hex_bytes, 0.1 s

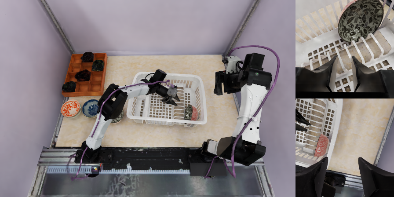R 337 670 418, -14 82 56, 98 4 19, 66. L 153 864 452, 86 30 -40, -46 14 -88, 29. Camera 947, -2 87 48, 100 3 0

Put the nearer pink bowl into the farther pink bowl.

80080080080080080039D7F57F181F7F88107F9A78
